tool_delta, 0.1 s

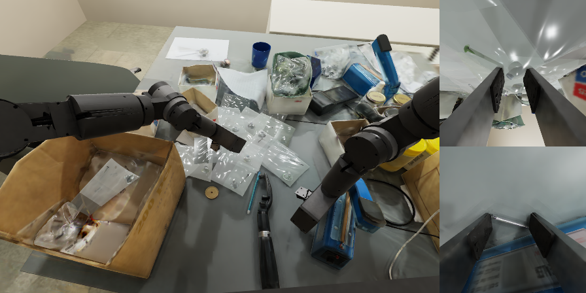R 239 572 184, 3 100 -2, 75 -1 67, 49. L 35 557 442, 37 81 46, -78 0 62, 23. Base. Head -3 54. Camera 585, 0 81 59, 100 0 0

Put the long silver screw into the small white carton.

R498500500500499500496 L495500493500501499477 E500500
